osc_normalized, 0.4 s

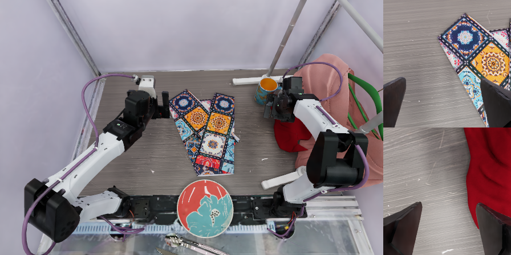R 364 -332 97, 48 -8 -87, -21 -98 -3, 68. L 356 170 222, 90 -13 -42, -12 -99 4, 92. Camera -111 14 857, 49 2 -87, 0 -100 -3

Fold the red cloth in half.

[-0.008, -0.062, -0.104, -0.083, 0.147, 0.032, -0.30, 0.000, 0.000, 0.000, 0.000, 0.000, 0.000, -1.00]
